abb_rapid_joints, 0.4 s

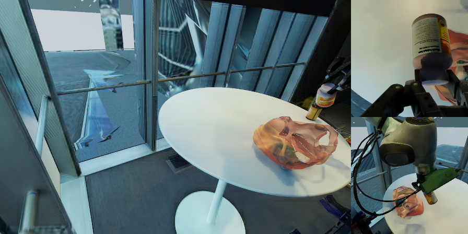R joints -14 -7 -13 -139 26 146 -118, 496 -207 257, 38 14 -91, -89 34 -32, 39. Camera 226 562 449, 76 -41 -51, -44 -89 6
MoveAbsJ [-14.3,-7.1,-12.9,-139.5,25.8,146.0,-117.8], vmax, fine, tool0;
g_MoveTo 39.3;

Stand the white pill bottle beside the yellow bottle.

MoveAbsJ [-16.1,3.7,-16.0,-130.8,45.6,149.2,-118.8], vmax, fine, tool0;
g_MoveTo 0.2;
